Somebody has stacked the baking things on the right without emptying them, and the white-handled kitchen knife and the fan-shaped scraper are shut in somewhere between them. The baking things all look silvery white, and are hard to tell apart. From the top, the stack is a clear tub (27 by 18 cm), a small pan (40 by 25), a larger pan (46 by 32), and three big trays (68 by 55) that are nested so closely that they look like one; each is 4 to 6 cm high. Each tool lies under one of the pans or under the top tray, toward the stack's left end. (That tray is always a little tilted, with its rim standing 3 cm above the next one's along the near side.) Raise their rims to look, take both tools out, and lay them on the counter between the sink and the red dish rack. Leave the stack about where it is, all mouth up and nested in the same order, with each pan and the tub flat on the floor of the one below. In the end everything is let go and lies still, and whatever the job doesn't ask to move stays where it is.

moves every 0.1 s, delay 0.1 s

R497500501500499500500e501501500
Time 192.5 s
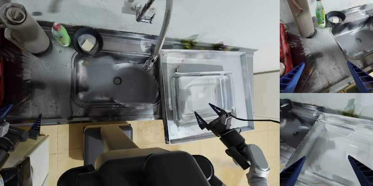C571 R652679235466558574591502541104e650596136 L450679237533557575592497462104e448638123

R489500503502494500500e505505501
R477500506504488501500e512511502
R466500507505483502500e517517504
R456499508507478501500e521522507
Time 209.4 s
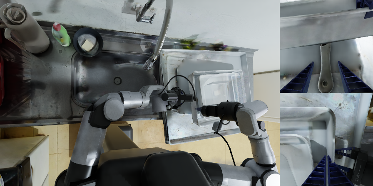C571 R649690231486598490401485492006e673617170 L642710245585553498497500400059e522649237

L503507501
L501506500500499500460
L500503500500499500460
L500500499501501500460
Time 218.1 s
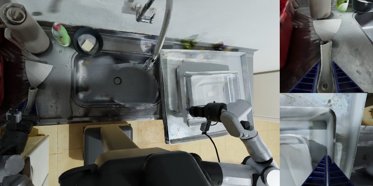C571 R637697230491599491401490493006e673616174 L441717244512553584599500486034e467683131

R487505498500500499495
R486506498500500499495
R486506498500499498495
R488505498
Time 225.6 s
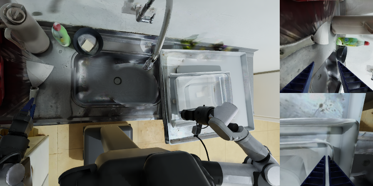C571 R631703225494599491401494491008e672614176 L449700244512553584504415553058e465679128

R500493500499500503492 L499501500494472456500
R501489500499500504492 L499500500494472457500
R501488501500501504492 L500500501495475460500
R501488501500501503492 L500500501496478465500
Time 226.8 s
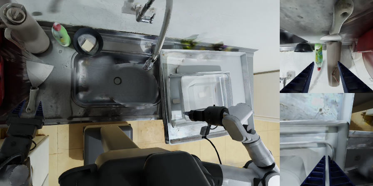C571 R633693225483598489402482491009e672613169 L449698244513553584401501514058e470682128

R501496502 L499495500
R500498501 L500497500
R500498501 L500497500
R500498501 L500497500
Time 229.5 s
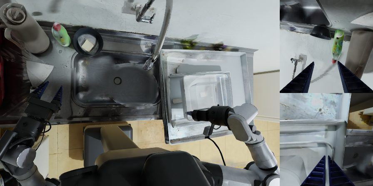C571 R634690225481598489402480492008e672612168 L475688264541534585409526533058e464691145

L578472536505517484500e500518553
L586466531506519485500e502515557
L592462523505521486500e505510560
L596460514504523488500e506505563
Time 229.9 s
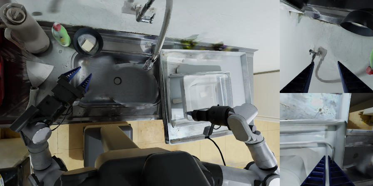C571 R634690225481598489402480492008e672612168 L508676277567517573428542556058e464697167

L599458504503524491500e508499565
L600459493502525494500e511493566
L600461481503526497500e514487566
L597466471502526500500e516481564
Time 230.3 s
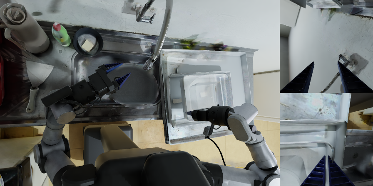C571 R634690225481598489402480492008e672612168 L548660277589505546457547577058e468696193

L592473462502525504500e518475562
L586482455503524508500e519469558
L578491451504522511500e521464554
L569501450504520513500e522460548
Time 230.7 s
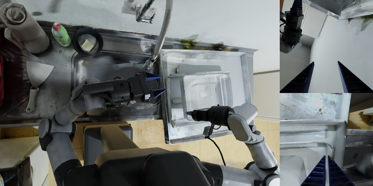C571 R634690225481598489402480492008e672612168 L585650260599511513484543589058e476686216

L560510450505517515500e522457542
L550519454506514517500e522455537
L540526460507512518500e522454531
L530531469508509518500e521453526
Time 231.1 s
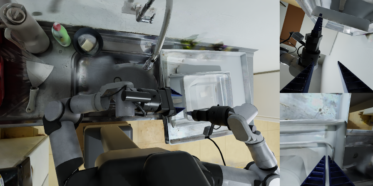C571 R634690225481598489402480492008e672612168 L607655240594532491497535594058e485669233

L522534477509506518500e520453520
L515534486510504518500e520454516
L509533494510502517500e519457511
L504531502510500516500e516459507
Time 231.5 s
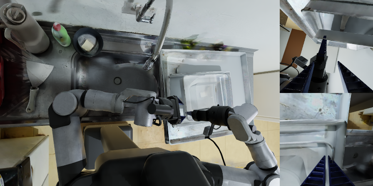C571 R634690225481598489402480492008e672612168 L616668231582556489497523597058e493651241

L500528507510499514500e514463504
L498523512509498512500e512467502
L496518514508498510500e510471500
L496514514508498508500e508475499
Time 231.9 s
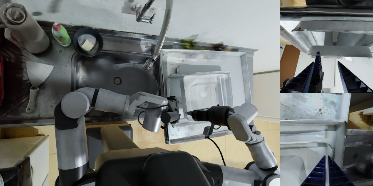C571 R634690225481598489402480492008e672612168 L615679234570571498493509599058e498637242

L496510513507498506500e507480499
L497507510505498504500e505486499
L498503508503499503500e503492499
L500501504e502497500
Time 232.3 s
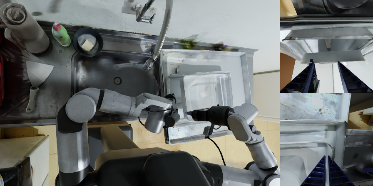C571 R634690225481598489402480492008e672612168 L614683238564576506490501599058e501629242

L501500502
hold
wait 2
L506506503500499499500e504507500
L519522508500499498500e514524501
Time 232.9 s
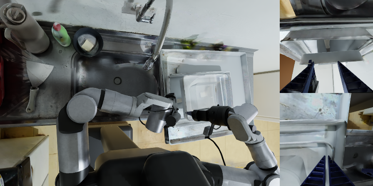C571 R634690225481598489402480492008e672612168 L614683239564577507490500599058e502630242

L531542509499498497500e525542498
L536554507499498497500e530550494
L532553502499498497500e528547490
L521537500e518532491
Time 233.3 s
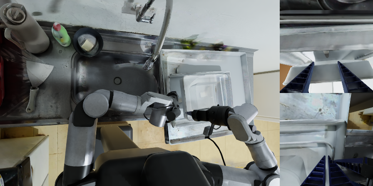C571 R634690225481598489402480492008e672612168 L627699241567574508488499599058e511644241

L508517499e508514495
L502503501
hold
hold
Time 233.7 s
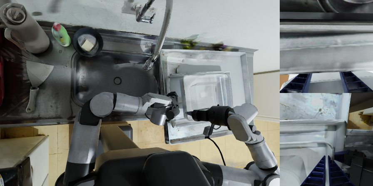C571 R634690225481598489402480492008e672612168 L631706241567573509487500599058e515651238

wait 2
R501499499500500501492 L503505500
R501498499 L506510500
R501497500500500502492 L508513501
R501498500 L505508501
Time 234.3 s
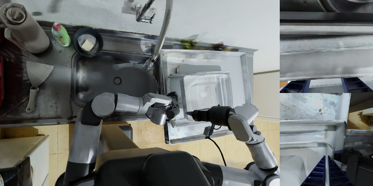C571 R634689225480597489403479491008e671612168 L632708241568573508487500599058e516652238

R501498500 L505508501
R501497500 L507510501e509496498
R501497500500500501492 L508512501e510495498
R501498500 L504506503501500501460
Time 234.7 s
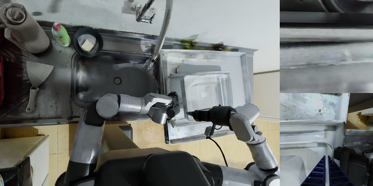C571 R634689225478597489403477491009e671612168 L635712241568573508487501599058e519652237

L501502501500500500460
L500500501500500500460
L500501500500500500474
L499500500500500500475
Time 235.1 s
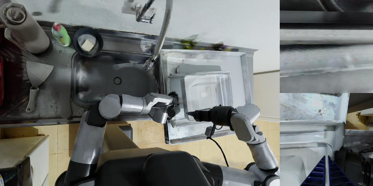C571 R634688225478597489403477491009e671612167 L636713242568573508487500599026e521651236

L499500500500500500475
L498496500500500502490
L497492499500500503490
Re498494499 L496488500500500504490
Re497493499 L495486499499500505490
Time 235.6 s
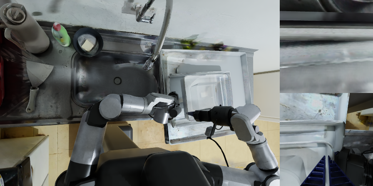C571 R634688225478597489403477491009e671612167 L635711242565575508487500599026e521649237

L496489500500500503490
L497488501500500503490
L496488499500500504490e505478501
L498487500500500503490e505479500
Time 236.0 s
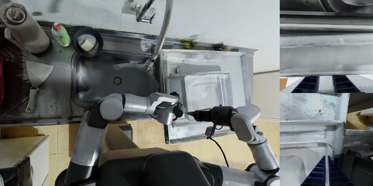C571 R634688225478597489403477491009e671610167 L633707241560579507487501599026e522645237

Re499497499 L498494502e502495500
Re499498499 L500498502e500508499
L500494500500500502490
Re500500499 L500494499e502501499
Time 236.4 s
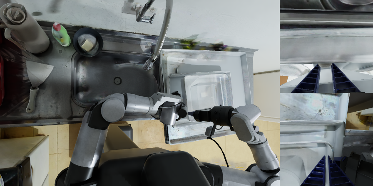C571 R634688225478597489403477491009e671610167 L632705241558581508487500599026e523642237

L501491500500500501490
Re500499499 L500496500e501503499
L500494500500500501490
L497494499500500502490
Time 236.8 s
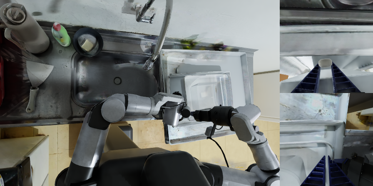C571 R634688225478597489403477491009e671610167 L631703241556583507487500599026e524642237

Re500500499 L499495500e501499500
L498495500
L496495499499500501490
L497496499
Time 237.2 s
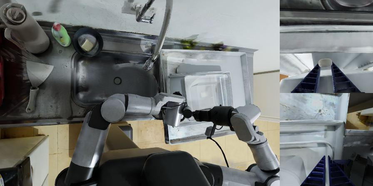C571 R634688225478597489403477491009e671610167 L630701241554584507487500599026e524642237

L498497500
L496497500
L495498499
L496498499e495489502
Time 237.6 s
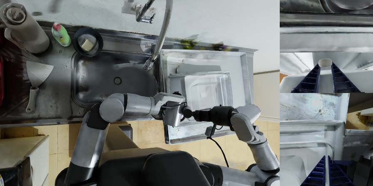C571 R634688225478597489403477491009e671610167 L629700241554584507486500599026e523640237

L496499499e496487502
L496498500
L497499499
L498498499
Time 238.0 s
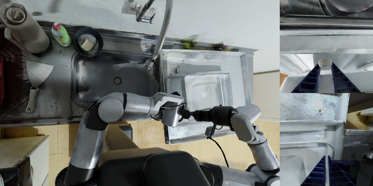C571 R634688225478597489403477491009e671610167 L627700241553584507486500599026e521638238

L498498499
L498499499
L497499500
L497499500e498492501
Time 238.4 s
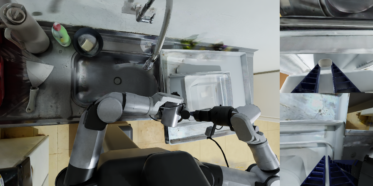C571 R634688225478597489403477491009e671610167 L626700241554584507486500599026e520637238

L497499499e498491501
L498498499
L498499499
L498499499
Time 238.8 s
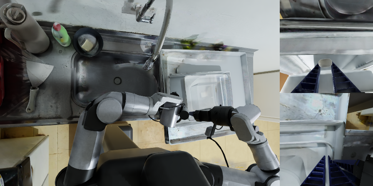C571 R634688225478597489403477491009e671610167 L625700240553584507486500599026e519635239

L498499500
L498499500
hold
hold
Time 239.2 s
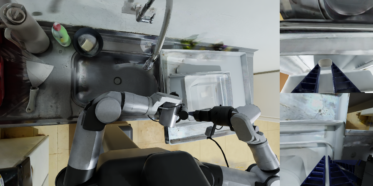C571 R634688225478597489403477491009e671610167 L624700240553584507486500599026e518635239

Le500494500
Le500494500
hold
hold
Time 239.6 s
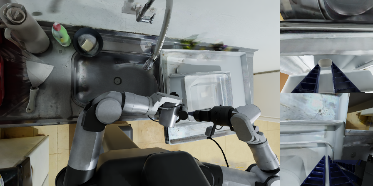C571 R634688225478597489403477491009e671610167 L624700240554584507486500599026e518634239

hold
L494498499
L488497498
L486497497
L486498497500501501490
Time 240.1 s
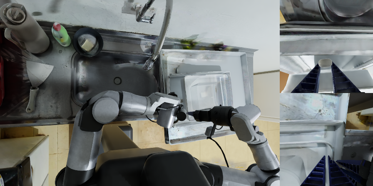C571 R634688225478597489403477491009e671610167 L621698240554584507486500599026e515633240

L485498497
L488498498
L489498498
L488498498
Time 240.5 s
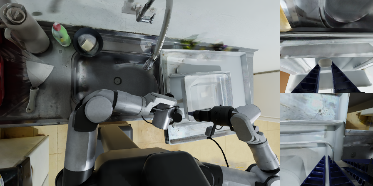C571 R634688225478597489403477491009e671610167 L616698239553584507487500599026e510631241

L486497498
L486497497
L486497497
L486497497
